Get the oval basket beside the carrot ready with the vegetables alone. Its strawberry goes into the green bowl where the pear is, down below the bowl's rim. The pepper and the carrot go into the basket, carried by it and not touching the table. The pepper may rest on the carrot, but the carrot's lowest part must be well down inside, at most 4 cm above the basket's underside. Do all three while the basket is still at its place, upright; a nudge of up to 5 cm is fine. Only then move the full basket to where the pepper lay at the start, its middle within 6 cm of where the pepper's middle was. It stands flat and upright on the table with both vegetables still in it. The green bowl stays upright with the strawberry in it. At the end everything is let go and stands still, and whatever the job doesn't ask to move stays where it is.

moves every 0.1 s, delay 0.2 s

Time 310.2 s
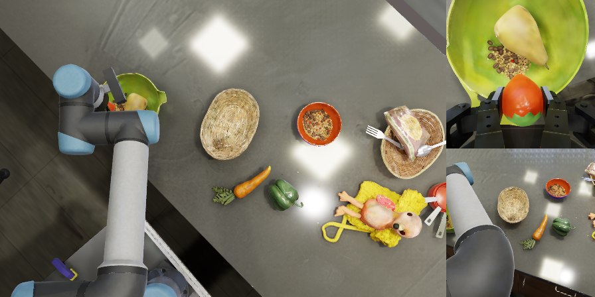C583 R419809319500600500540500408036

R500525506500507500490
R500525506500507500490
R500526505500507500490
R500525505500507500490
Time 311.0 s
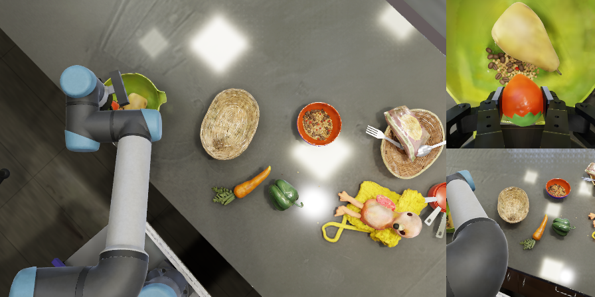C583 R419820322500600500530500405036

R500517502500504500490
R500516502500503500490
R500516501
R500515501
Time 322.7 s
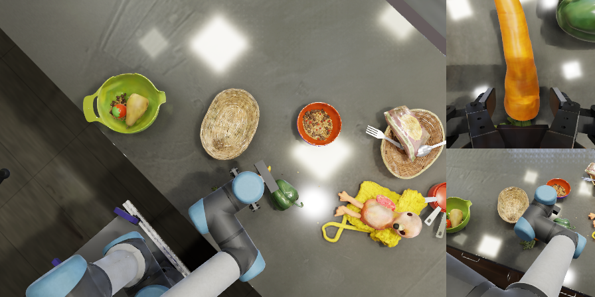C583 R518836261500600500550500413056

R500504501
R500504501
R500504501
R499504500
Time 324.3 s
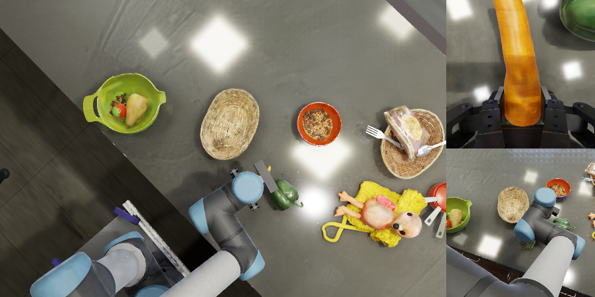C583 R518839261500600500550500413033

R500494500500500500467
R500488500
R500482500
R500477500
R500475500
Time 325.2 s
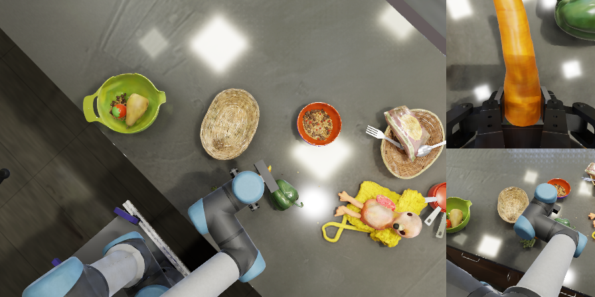C583 R517833261500600500550500413033

R501486500
R501491500
R501494500
R501496500
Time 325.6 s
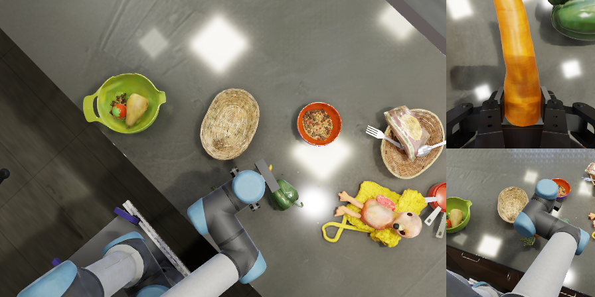C583 R517829261500600500550500413033

R501497501
R501497501
R501498500
hold
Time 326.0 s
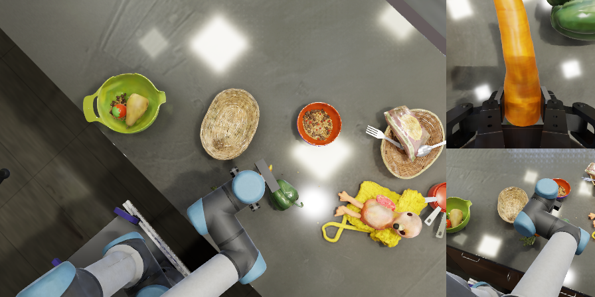C583 R517828261500600500550500413033

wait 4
R502498510500495501490
R506491537500483501490
R508483576500468501490
R504479615500452500490
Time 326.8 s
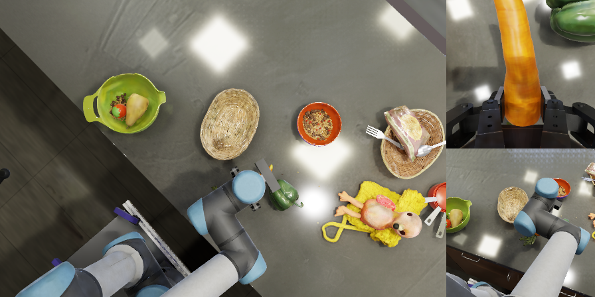C583 R518827262500600500551500414033

R501483602500459500490
R491486619500453500490
R481491619499454500490
R478495606499459500490
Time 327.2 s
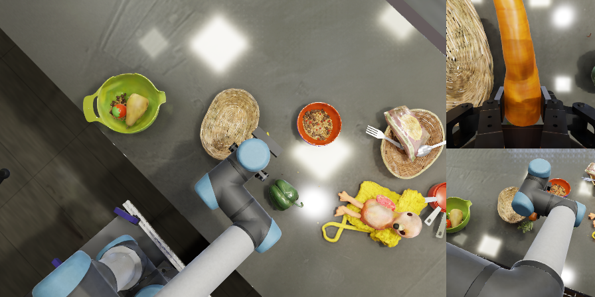C583 R520822283500600500575500433033

R480498578499470500490
R485501549500481500490
R491502526500490500490
R495502513500495500490
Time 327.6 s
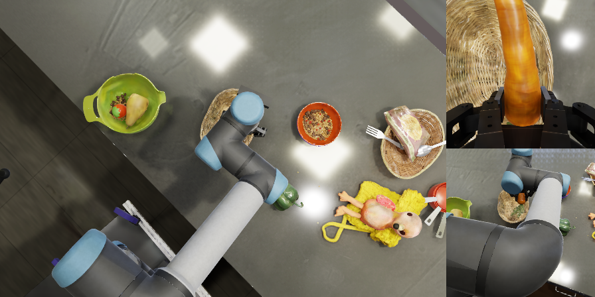C583 R516820307500600500592500461033

R497502506
R498502503
R498502502
R499502501
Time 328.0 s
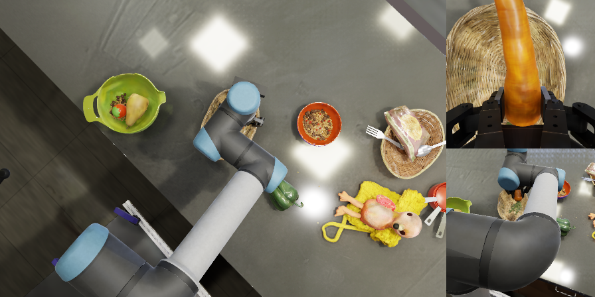C583 R515820312500600500594500467033

hold
hold
hold
hold
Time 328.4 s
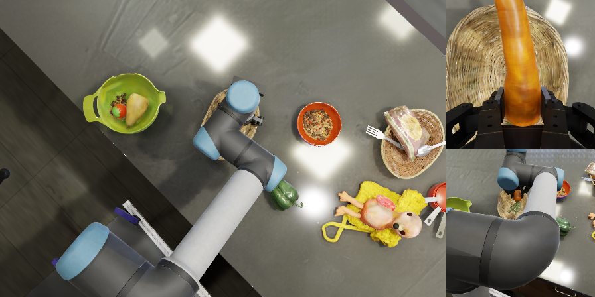C583 R514821312500600500595500468033

hold
R500505499
R500511499500501500490
R500511499
R500514499
R499516499
R499516499499501501490
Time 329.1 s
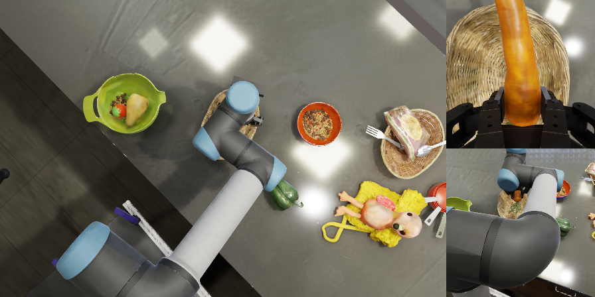C583 R514822313500600500595500467033

R499516499
R499516499
R499515499
R499514499500501500490
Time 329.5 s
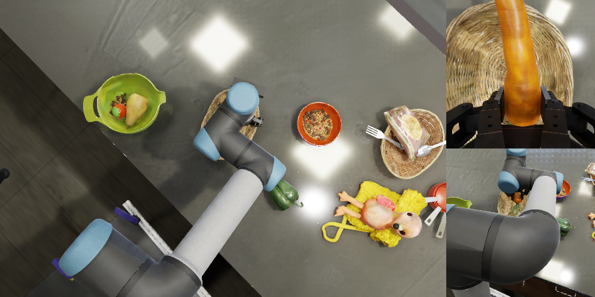C583 R514825313500600500594500467033

R499513499
R499512499
R499511499
R499511499
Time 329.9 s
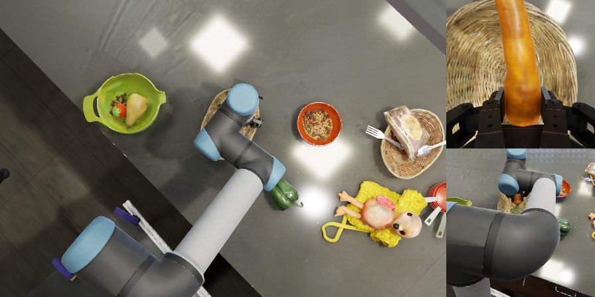C583 R515828313500600500594500466033

R499510499
R499509499
R499508498
R499507498
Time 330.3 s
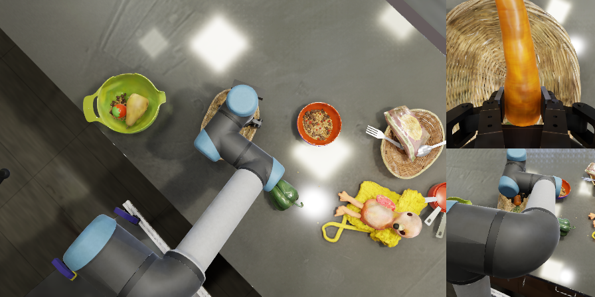C583 R515831313500600500594500466033

R499507498
R499506499
R499506499
R499506499
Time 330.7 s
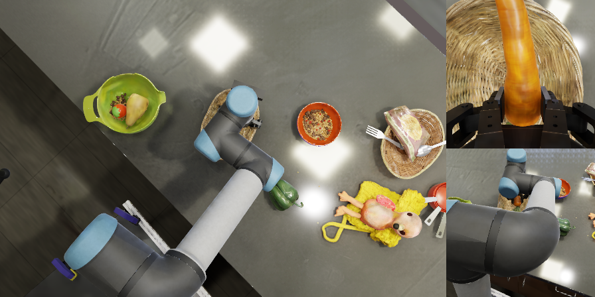C583 R514832313500600500594500466032

R499506499
R499506499
R499506499
R499506499
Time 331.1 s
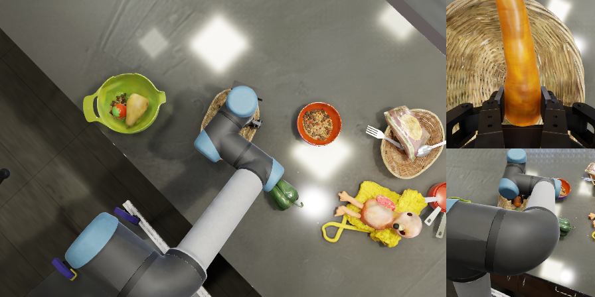C583 R515833313500600500594500466032

R499506499
R499506498
R499505498
R499505498
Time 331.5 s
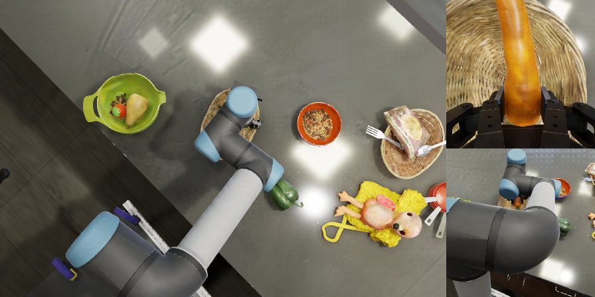C583 R515834313500600500594500466032

R499504499
R499503499
R499503499
R499502499
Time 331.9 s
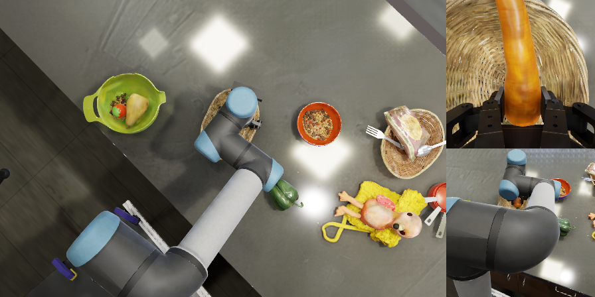C583 R514835313500600500594500466032

R499502499
hold
hold
hold
hold
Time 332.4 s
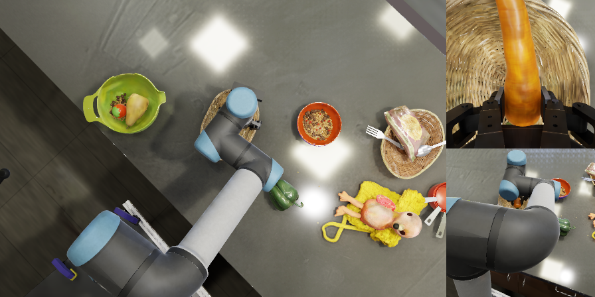C583 R514835313500600500594500466032

R500500500500500500514
R500499500500500500514
R500498500500500500514
R500498500500500500514
R500493500500500500514
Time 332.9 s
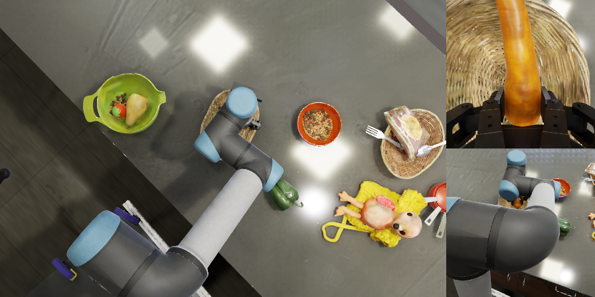C583 R514835312500600500594500466032

R500488500
R500482500
R501477501
R501474501
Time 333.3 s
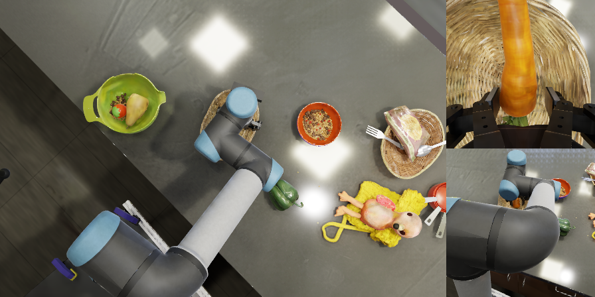C583 R514835312500600499594500466046

R501472501
R501474502501500500539
R501476502501500500539
R502482502501500500539
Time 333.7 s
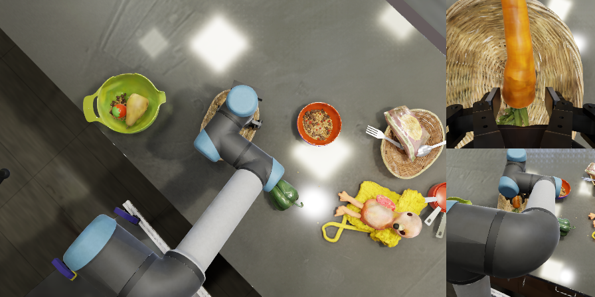C583 R514830312499600499594500466046

R502487502501500499539
R502490501501500499531
R502492501501500499517
R502493501
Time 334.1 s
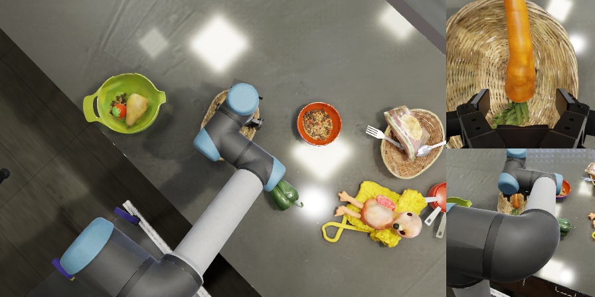C583 R514827312499600499594501466075

R502494501
R502495501
R501496501
R501498501
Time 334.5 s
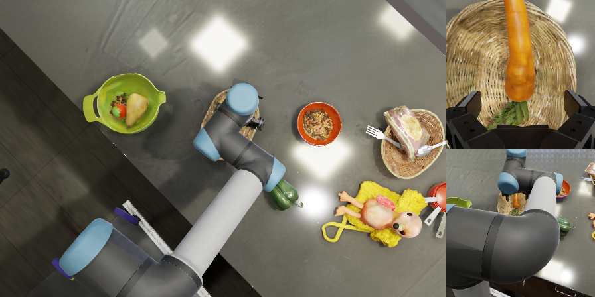C583 R514826312500600500594500466085

hold
hold
hold
hold
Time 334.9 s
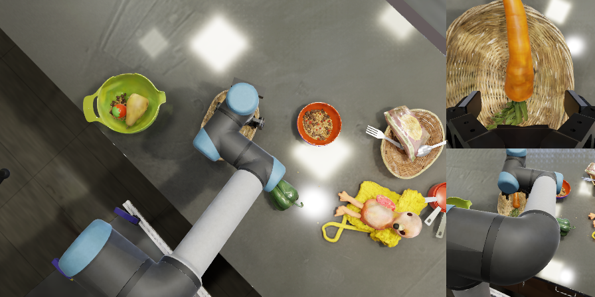C583 R514825313500600500594500466085

R501501498
R504500495499498500500
R508500491499495500500
R514499485499492500500
R519498479500488500500
R525497472500485500500
R529496466500481500500
